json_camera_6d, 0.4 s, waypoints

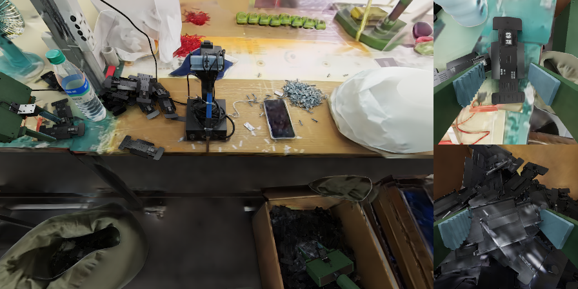R 405 451 893, -26 -20 95, 95 -26 20, 80. L -480 -47 590, 32 36 87, 14 89 -42, 63. Camera 1267, 4 -52 -85
{"right": {"position": [0.405, 0.451, 0.893], "rotation": [-0.203, -0.945, -0.257, 0.945, -0.257, 0.201], "gripper": 0.080}, "left": {"position": [-0.480, -0.047, 0.590], "rotation": [0.936, -0.260, -0.237, 0.141, 0.894, -0.425], "gripper": 0.063}}

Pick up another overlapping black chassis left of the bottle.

{"right": {"position": [0.405, 0.451, 0.893], "rotation": [-0.202, -0.945, -0.256, 0.945, -0.257, 0.202], "gripper": 0.080}, "left": {"position": [-0.478, -0.045, 0.595], "rotation": [0.936, -0.255, -0.241, 0.137, 0.897, -0.420], "gripper": 0.062}}
